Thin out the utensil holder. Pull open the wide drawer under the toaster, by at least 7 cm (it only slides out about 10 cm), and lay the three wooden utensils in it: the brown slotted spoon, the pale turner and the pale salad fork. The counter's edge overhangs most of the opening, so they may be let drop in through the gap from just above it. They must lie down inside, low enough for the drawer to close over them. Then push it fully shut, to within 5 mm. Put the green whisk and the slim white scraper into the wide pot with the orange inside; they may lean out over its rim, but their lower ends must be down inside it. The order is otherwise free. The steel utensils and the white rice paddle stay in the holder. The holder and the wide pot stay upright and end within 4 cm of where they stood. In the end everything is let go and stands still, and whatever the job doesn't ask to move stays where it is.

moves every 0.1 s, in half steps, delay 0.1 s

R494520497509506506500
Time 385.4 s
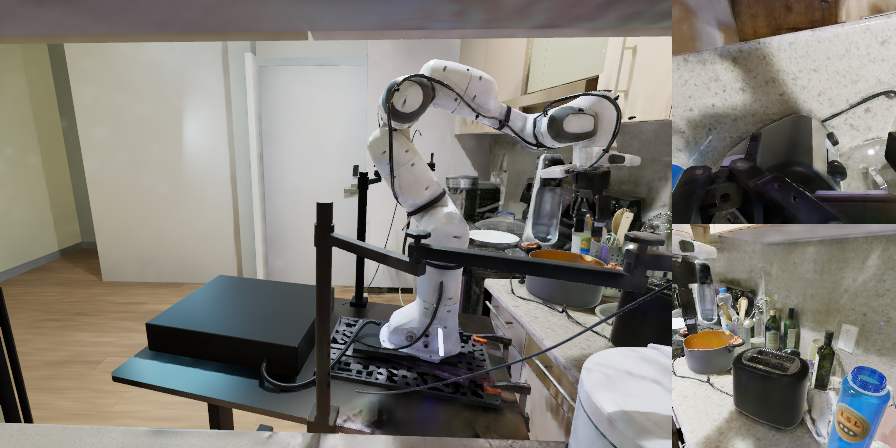C513 R663561465499599488521512597087e544479478

R487540493518514510500
R476578487535526518490
R467608479550536524490
R463632475560542525486
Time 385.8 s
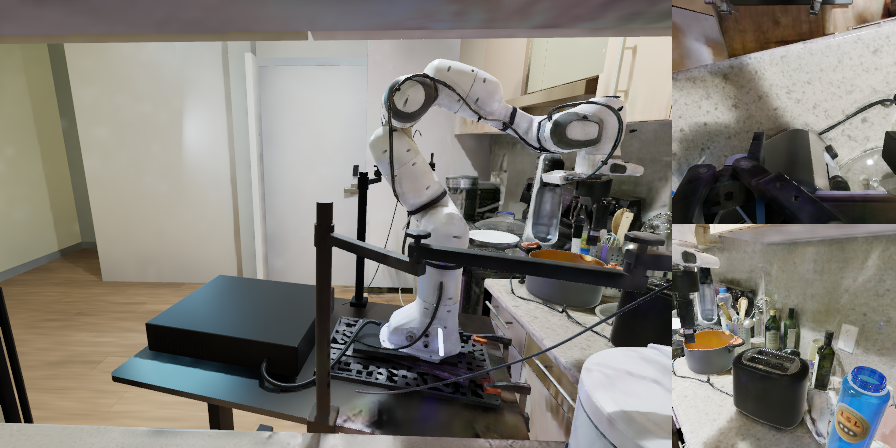C513 R660568464493600498528504596081e547478477

R462644473565544525493
R460650472567548518487
R459652473567550512492
R455652472564554501487
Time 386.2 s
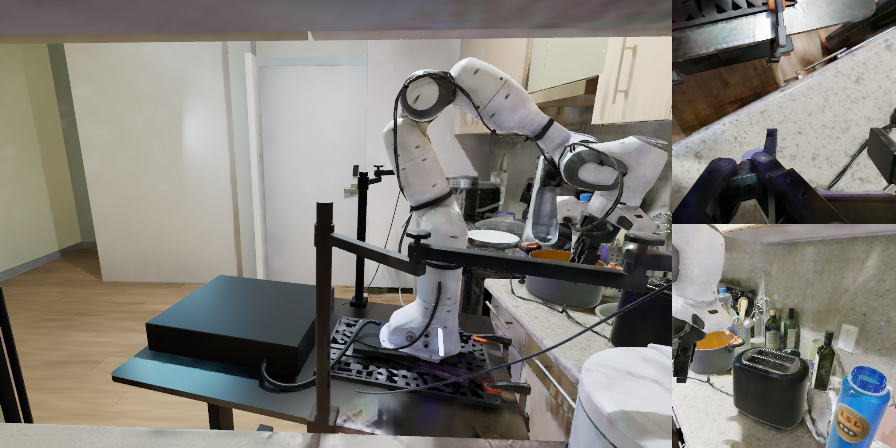C513 R652588461485593533551479584065e558475471

R453652471559558494492
R448650468551562486487
R443648466542566480492
R442644465528570474486
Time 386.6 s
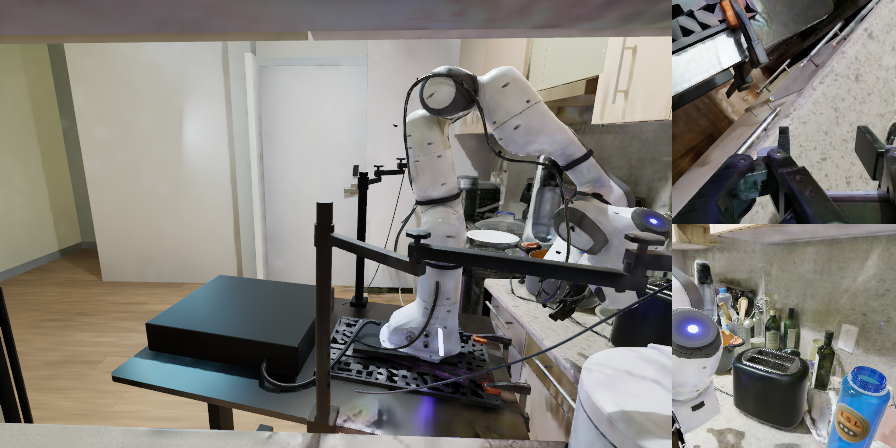C513 R645610457502578563571455554049e572474463

R440640464517574472491
R446628461503572475488
R450618459491568477494
R463596463486554483493
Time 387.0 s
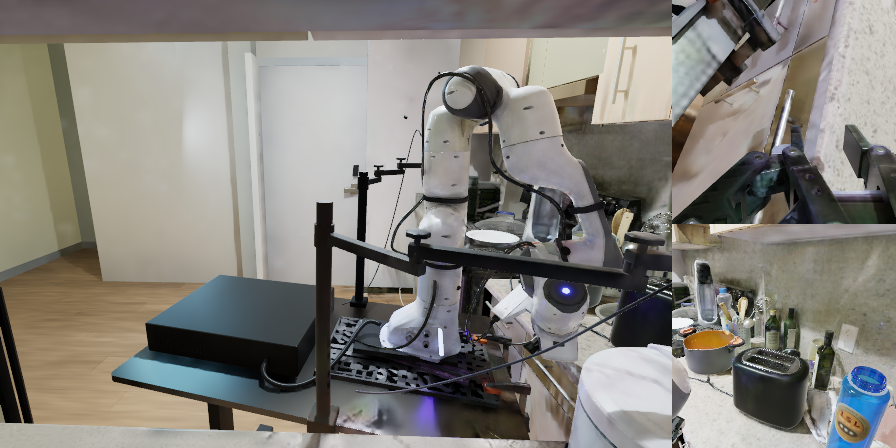C513 R637629453538568563577439518033e586476454

R473576468484542487500
R483548475489526494500
R493526482493514496500
R501510487496506496500
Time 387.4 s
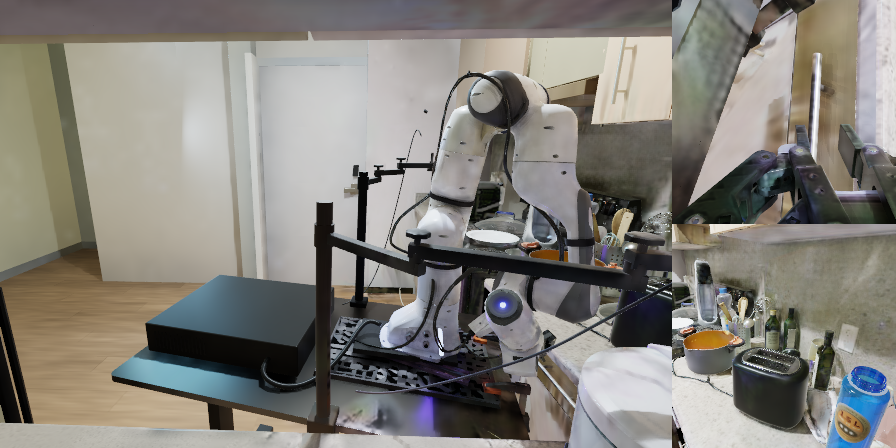C513 R633640450554569549577436505028e597480448

R507500490497502494500
R507498490
R507498490
R507498490
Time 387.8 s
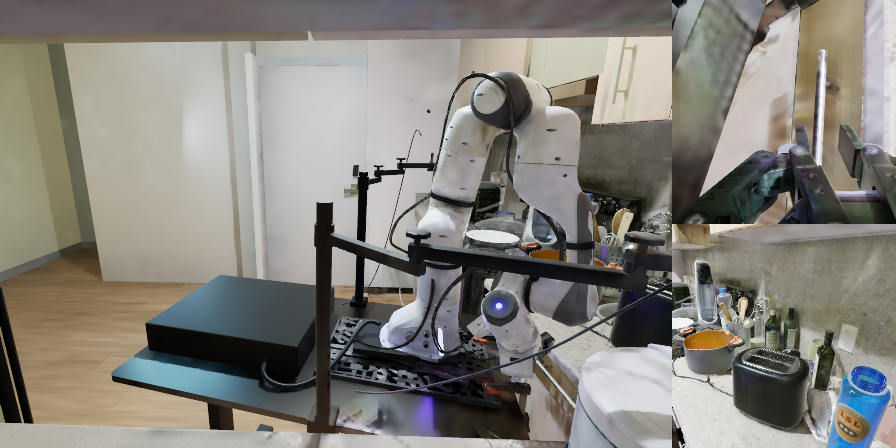C513 R633641450555569548576436505028e598481447

R504500493
R501502496
hold
hold
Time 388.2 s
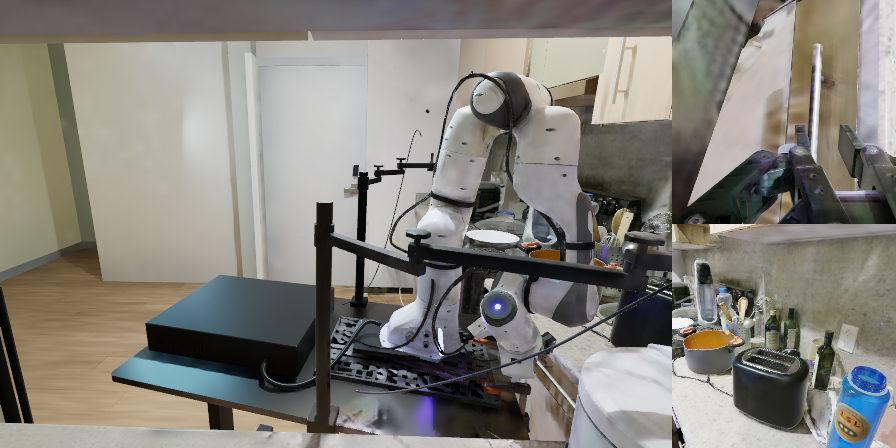C513 R633640448556568547575434505028e598481447

hold
hold
hold
hold
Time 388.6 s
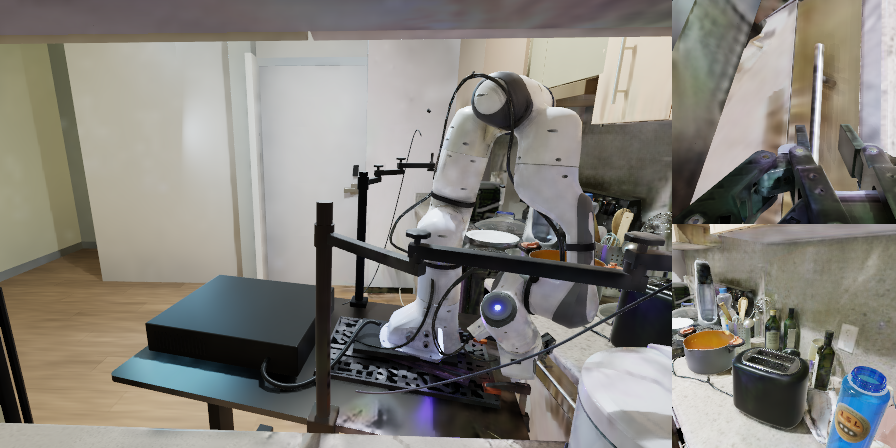C513 R633641448556568547575435505028e599481446

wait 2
R504510496496510499500
R507520490491518494500
R510532487486524492500
R508540489482528490500
